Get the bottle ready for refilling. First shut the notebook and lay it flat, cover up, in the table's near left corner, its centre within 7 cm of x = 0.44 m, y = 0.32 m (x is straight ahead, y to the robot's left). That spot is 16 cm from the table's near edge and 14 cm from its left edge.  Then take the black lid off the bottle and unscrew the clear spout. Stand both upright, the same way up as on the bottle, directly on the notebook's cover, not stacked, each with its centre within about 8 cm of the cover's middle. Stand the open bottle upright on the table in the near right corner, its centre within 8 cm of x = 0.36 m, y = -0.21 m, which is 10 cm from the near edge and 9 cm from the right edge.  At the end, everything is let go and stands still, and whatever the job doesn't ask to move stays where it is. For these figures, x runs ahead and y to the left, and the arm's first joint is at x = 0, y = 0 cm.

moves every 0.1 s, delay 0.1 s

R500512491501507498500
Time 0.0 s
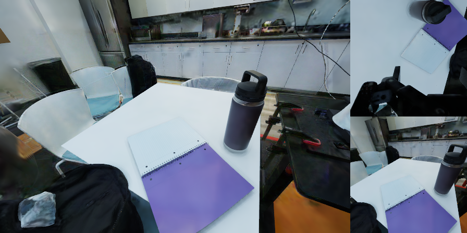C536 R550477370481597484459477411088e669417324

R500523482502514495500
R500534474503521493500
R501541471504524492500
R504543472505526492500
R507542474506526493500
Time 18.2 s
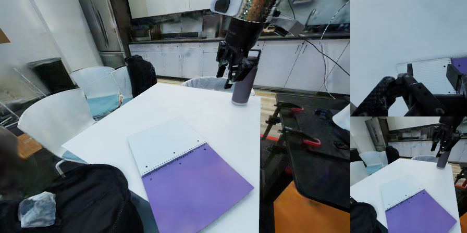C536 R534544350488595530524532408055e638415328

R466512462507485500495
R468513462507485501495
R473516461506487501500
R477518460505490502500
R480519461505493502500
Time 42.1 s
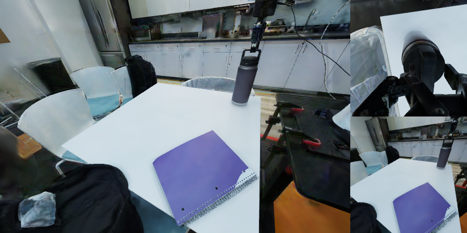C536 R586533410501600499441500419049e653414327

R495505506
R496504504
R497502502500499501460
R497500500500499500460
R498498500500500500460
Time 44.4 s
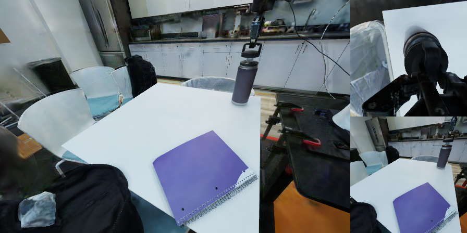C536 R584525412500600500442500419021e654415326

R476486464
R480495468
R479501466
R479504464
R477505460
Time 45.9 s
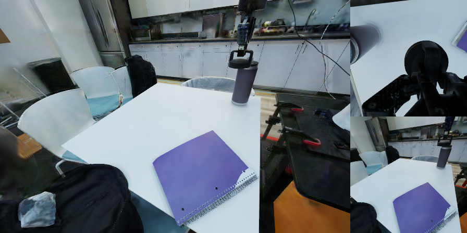C536 R555530373501600500442500418021e652415323

R470529465
R470528465
R469528465
R468527465
R467526465
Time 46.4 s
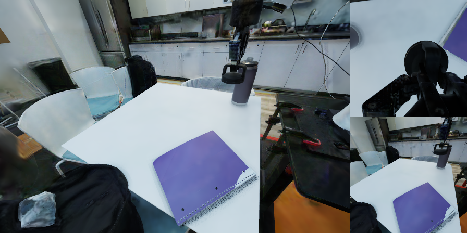C536 R546538360501600500442501418021e644414326

R466526465
R465527465
R466527466
R466528466
R466528466
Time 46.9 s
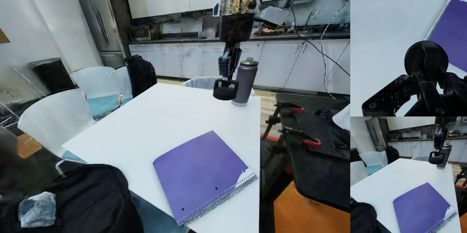C536 R537545348500600500442500419021e635415329

R466528466
R465528465
R465528464
R465528464
R465529464
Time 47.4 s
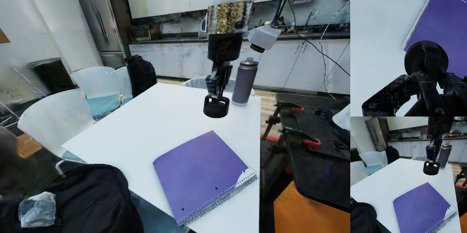C536 R526553334501600500442501419021e622419334

R465529463
R465529463
R465529463
R465529463
R465529464
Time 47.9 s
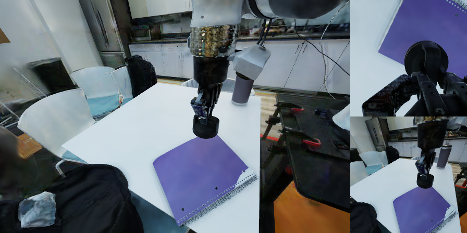C536 R516561320501600500442501419021e609424337

R465530465
R466531465
R471528471
R476530477
R480532483
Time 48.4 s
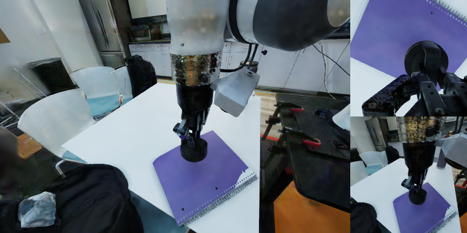C536 R506568308501600499442500419021e597432336

R485535490
R489536494
R492535497
R495531498
R496526498
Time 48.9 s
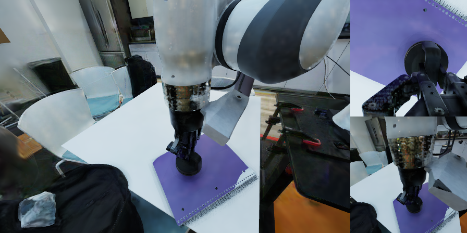C536 R503578306502600499441501419021e590438336

R496521498
R496518498
R497517498
R497517498
R498516498
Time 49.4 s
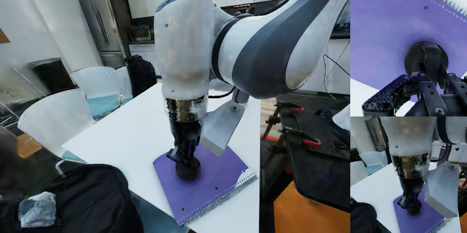C536 R503583306502600499441501419021e587441336

R498515498
R498513498
R498510498
R498508499
R499507499
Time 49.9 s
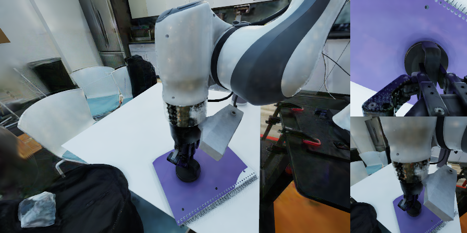C536 R502585306502600499441500419021e586443335

R499507499500498502528
R499507499500498502528
R500507499500499501528
R502506499501499500520
R502504499500500500511
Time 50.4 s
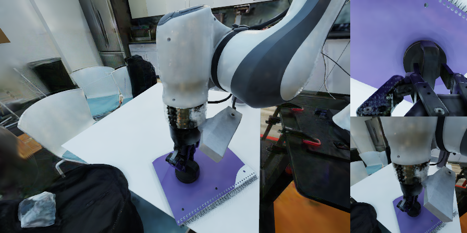C536 R502587306500600500442500418045e585443335

hold
hold
hold
R501498501
hold
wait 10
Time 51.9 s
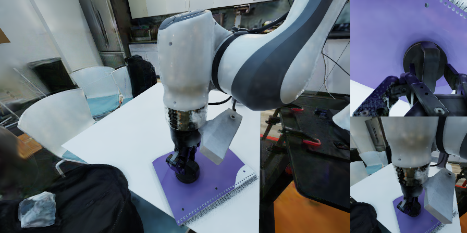C536 R502587306500600500442500418048e585444335

R502500499
R502500499
R502500499
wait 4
R501484500
R501468501
R506461507501501500500
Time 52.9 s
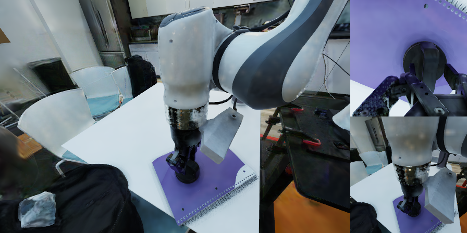C536 R502585305499600499441498419048e587442335

R512459514501502499500
R522465525502504498500
R529472533501506498500
R528481530501505498500
R530483531501506498500
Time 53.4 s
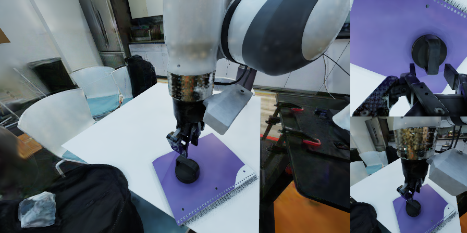C536 R506573312499600499435499424048e595433336

R530483531501507499500
R529482532500507499500
R530480534500508500500
R530479536500509500500
R529479535500508501500
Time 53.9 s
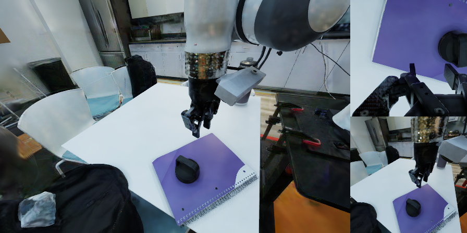C536 R517567324501600499425500434048e606426338

R529478536500508501500
R528478536501508501500
R527478536501508501500
R527478536501508501500
R528478536500508501500
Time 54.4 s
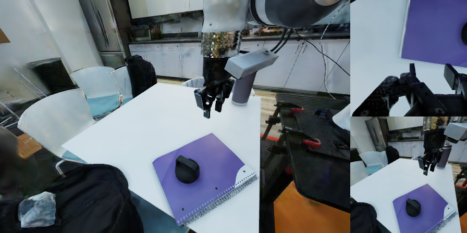C536 R527561338501600500416500445048e617420337

R527478535500508501500
R528477536500508500500
R528477536501508500500
R528477535501508500500
R528476535500508500500
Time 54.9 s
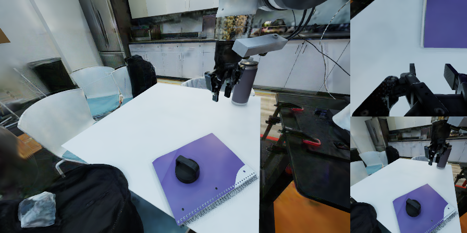C536 R537555351500600500409500458048e629417334

R529476535500508499500
R528476534500507499500
R528476535500507499500
R527476534499507500500
R527476534499508500500
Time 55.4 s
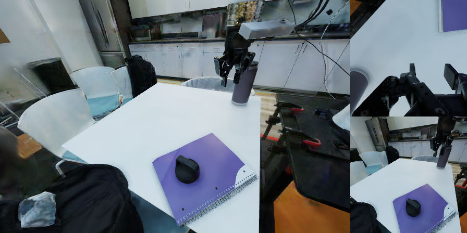C536 R547549363500600500405500470048e638415332

R527476534499508500500
R527476535500508500500
R526476534500507500500
R526477534500507500500
R527477536499508499500
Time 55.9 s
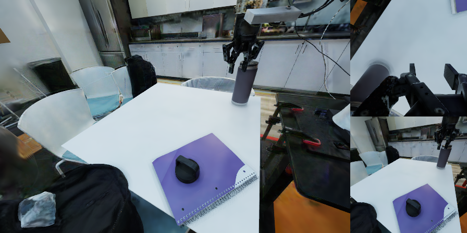C536 R558542377499600500401499486048e648414328

R527478536499507499500
R528480538500507499500
R528481539500507499500
R528482539501507499500
R529484541501507498500
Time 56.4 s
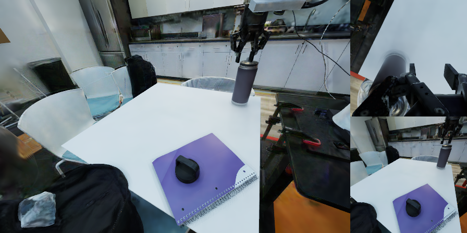C536 R568537390498600499400498501048e653414326

R529486542501507498500
R528487541501507498500
R520489533500504498500
R516489529500503498500
R513490527500501497500
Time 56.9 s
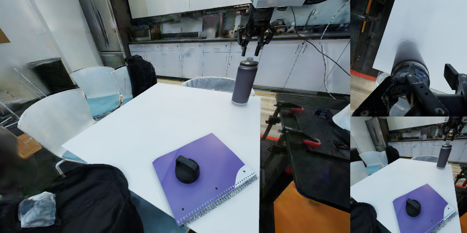C536 R578535401498600499401498513048e655415325

R512491526501501497500
R511491525501501497500
R510492523
R508493521500500497500
R507493520500499497500
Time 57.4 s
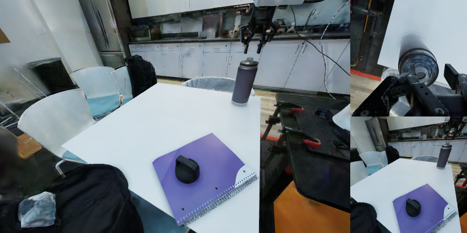C536 R582534406497600500402497518048e655415325

R507494520500499497500
R507494520500499497500
R506495519500499497500
R504495517500498497500
R502495515500497497500
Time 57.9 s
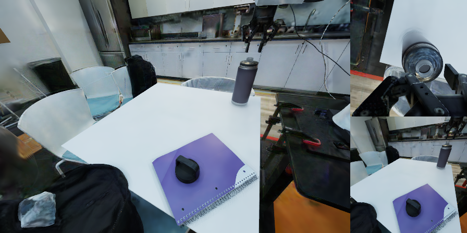C536 R584533408497600500402497521048e655415326

R501496514500496496500
R501496513500496496500
R501496513500496496500
R500497512500497497500
R499498509
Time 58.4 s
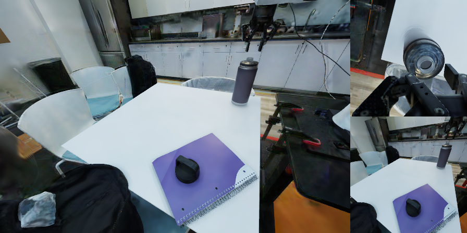C536 R585532410499600500402499519048e654414326

R499499505
hold
hold
R500500498
R500499497
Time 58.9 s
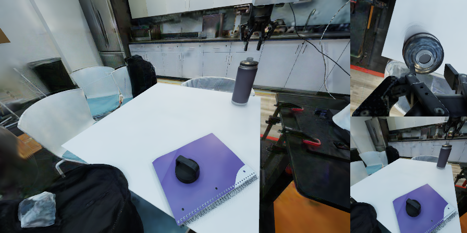C536 R584532412500600500402500518048e653414328

R500499498
R500499498
R500499498
R500499498
R500499498
R500499498
R500500498
R500500497
R500500497
R500501498
R500501498
R500501499
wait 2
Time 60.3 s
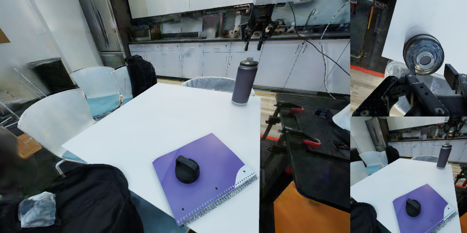C536 R585532412500600500402501518048e653414328

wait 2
R499508501
R499514501
R499518501
R497520503
R497520504
R496518505
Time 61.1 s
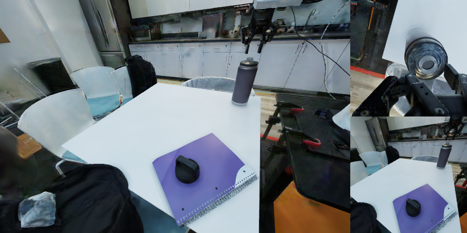C536 R585536410501600499402501518048e652414329

R496517506
R496516506
R496515506
R496513505
R496510505
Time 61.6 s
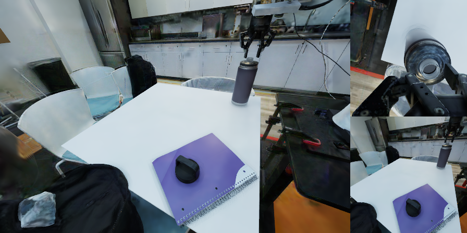C536 R585540410501600499402501517048e651414331

R497508505
R496506505
R497505505
R497505505
R497505505
R497505505
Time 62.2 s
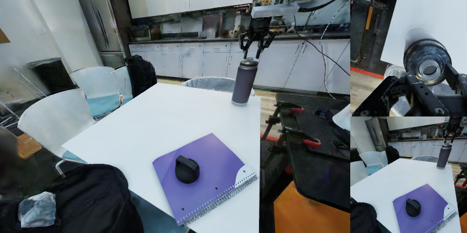C536 R585541411500600500402500517048e650414332

R498504503
R498502502500501500460
R499500501500501500460
R499498501500501500460
R499498501500500501464
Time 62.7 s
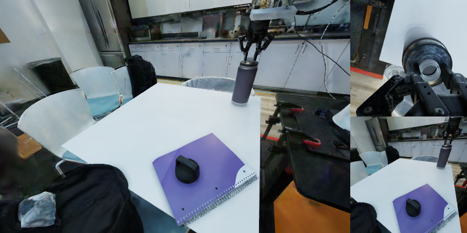C536 R585542412500600500402500518030e649414333

R499498501500500500470
R499498501500500500471
R499498501500500500471
R499498501
R499498501
R499498501
R499498501
R499498501
R499498500
R500498500
R500498500
R500498500
R500498500
R500498500
R500498500
R500498500
R501502498
R503505495498500499490
R503506495
R503505496
R503505496498477499490
R503505496499453499490
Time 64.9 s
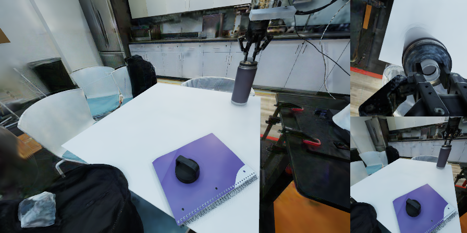C536 R584542412500600500401500515030e649414333

R504505496499434499490
R505505497499425499490
R506505497500420498490
R506505497500418498490
R506505496500417498490
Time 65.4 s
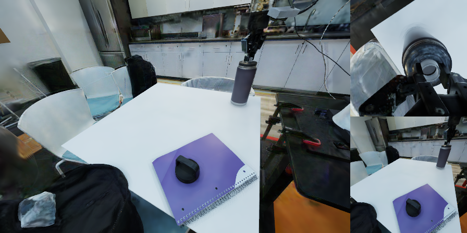C536 R584542412500600500419500442030e650414335

R506505496500417498490
R505500498499440499490
R503495499499464500490
R503482499499482500490
R503470499499490500490
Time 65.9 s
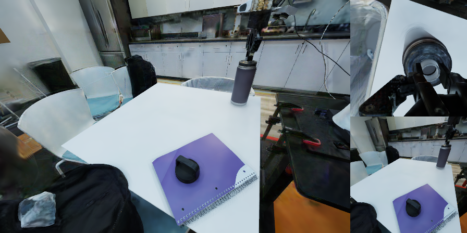C536 R584541412500600500482500402030e652414335

R504474497499493500490
R505484496500495500490
R506496495500495500490
R507505494499496499490
R507508494499496499490
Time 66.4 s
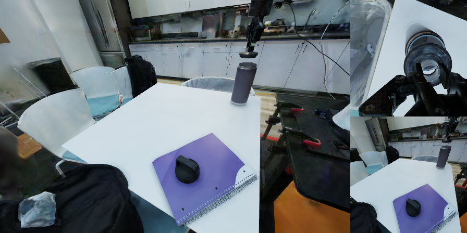C536 R583532413499600500484500401030e656415333

R507508494499496499490
R506508495500497499490
R505506496
R503503498
hold
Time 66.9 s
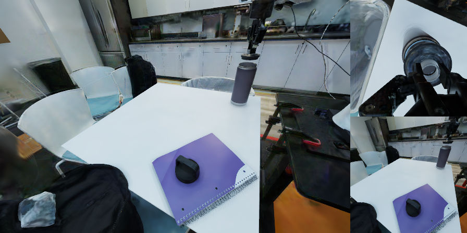C536 R585534411501600499487499401030e656415333

R499499502
R499498502
R499499502
R499499502
hold
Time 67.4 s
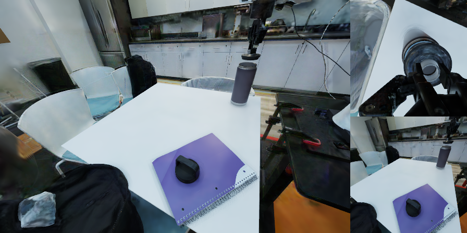C536 R585534412500600500488500401030e656415333

hold
hold
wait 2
R492498488
R484496475
R477494464
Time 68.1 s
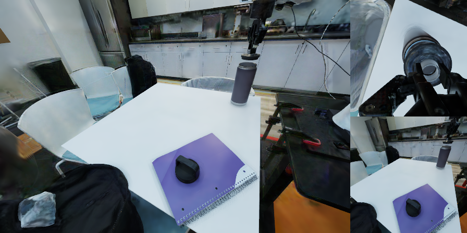C536 R583534410500600500489500401030e657415332

R472493456
R472492453
R473493452498503500490
R474497452498503500490
R475501451497503499490
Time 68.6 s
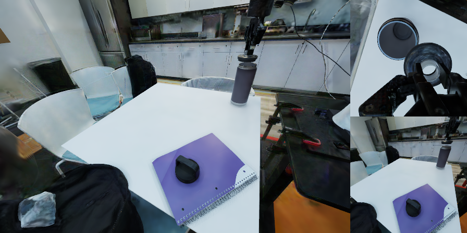C536 R573532396499600502490502400030e659415329

R475505451497503499490
R475510452497504499490
R475515454498504500490
R474519456498504500490
R473523457498504500490
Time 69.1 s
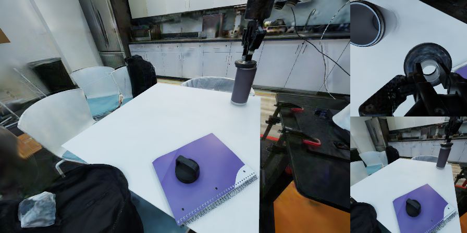C536 R565535380500600502491502400030e658415328

R472526458498504499490
R472527459498503499490
R471528459498503499490
R471529459497504499490
R472529459497504499490
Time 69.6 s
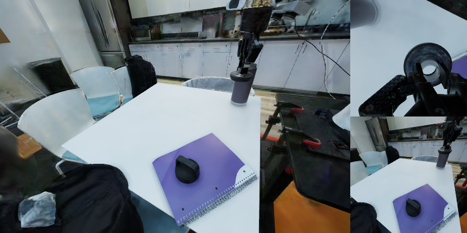C536 R557542368499600502491502400030e653414329

R472529458497504499490
R471529458498504499490
R470529458498504499490
R469528457497504498490
R468529457497503498490
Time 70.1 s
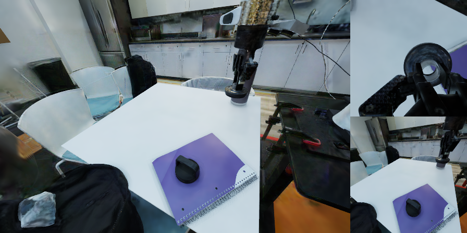C536 R549551353498600502491502400030e641414331

R468529458497503498490
R467530457497504498490
R468530457498504498490
R468530458498504498490
R468531458498503498490
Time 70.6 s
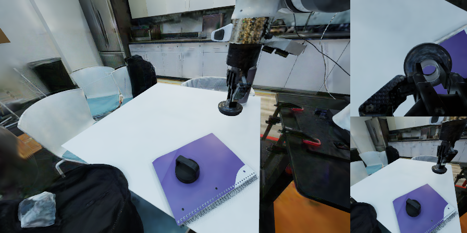C536 R540559339498600501490501401030e629417333

R468532458498503498490
R469532458499503498490
R469533457499503497490
R469533457499503497490
R473530462499503498490
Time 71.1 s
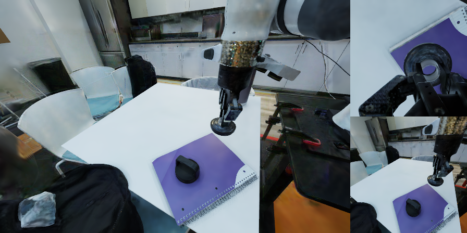C536 R532567327498600501490501400030e617420333

R477532469499503498490
R481534475499503498490
R486537483499503498490
R490538489499503498490
R493537493499504498490
